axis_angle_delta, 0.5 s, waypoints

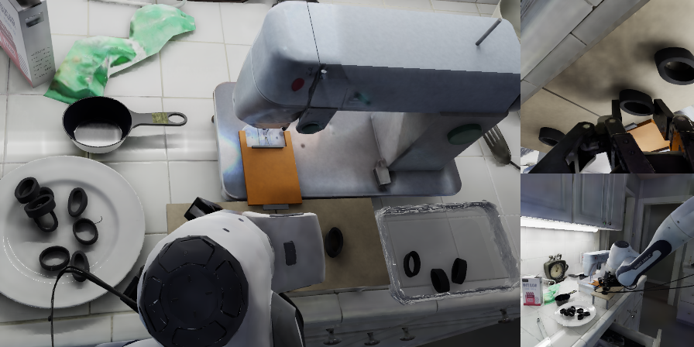R 661 31 91, 40 -35 -85, 67 74 1, 37. Camera 457 198 709, 41 -27 -87, -12 -96 25

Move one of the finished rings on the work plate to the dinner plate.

position: -0.1 -0.4 0.1; rotation: -0.62 0.79 0.04 0.4; gripper: 4.4
